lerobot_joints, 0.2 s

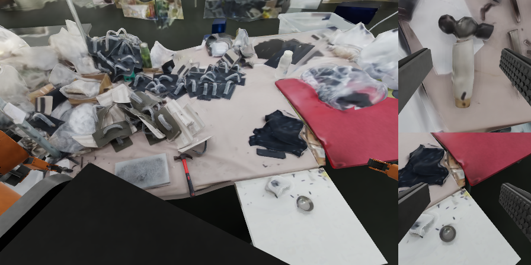R joints 125 -76 -83 -98 16 87 -6, 620 -391 433, 74 1 -67, 2 -100 1, 72. L joints -86 -40 81 -17 -87 45 58, 156 963 80, 22 10 -97, 39 -92 -1, 72. Torso joints 168. Base. Head 27 50. Camera 51 26 1003, 58 29 -77, 44 -90 -1
{"right_j1.pos": 125.1, "right_j2.pos": -75.9, "right_j3.pos": -83.3, "right_j4.pos": -97.8, "right_j5.pos": 15.7, "right_j6.pos": 86.7, "right_j7.pos": -6.0, "right_grip.pos": 99, "left_j1.pos": -86.2, "left_j2.pos": -39.6, "left_j3.pos": 81.0, "left_j4.pos": -17.1, "left_j5.pos": -87.1, "left_j6.pos": 44.9, "left_j7.pos": 58.3, "left_grip.pos": 99, "t1.pos": 168.5, "forward.pos": 0.0, "left.pos": 0.0, "turn_left.pos": 0.0, "pan.pos": 26.8, "tilt.pos": 50.3}

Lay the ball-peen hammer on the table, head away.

{"right_j1.pos": 126.9, "right_j2.pos": -75.8, "right_j3.pos": -83.1, "right_j4.pos": -98.9, "right_j5.pos": 15.6, "right_j6.pos": 89.8, "right_j7.pos": -5.9, "right_grip.pos": 99, "left_j1.pos": -86.4, "left_j2.pos": -38.6, "left_j3.pos": 81.5, "left_j4.pos": -17.1, "left_j5.pos": -87.1, "left_j6.pos": 46.6, "left_j7.pos": 58.3, "left_grip.pos": 99, "t1.pos": 157.0, "forward.pos": 0.0, "left.pos": 0.0, "turn_left.pos": 0.0, "pan.pos": 26.8, "tilt.pos": 50.3}
